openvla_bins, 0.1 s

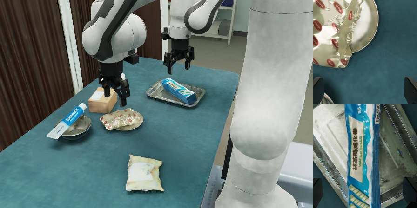R 99 -148 1165, 0 84 54, 85 -29 44, 85. L -144 -15 919, 1 85 53, 69 38 -61, 85. Camera 637, 0 -84 -54

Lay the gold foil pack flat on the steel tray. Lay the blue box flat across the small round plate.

128 128 128 128 128 128 255 125 128 143 127 133 131 255
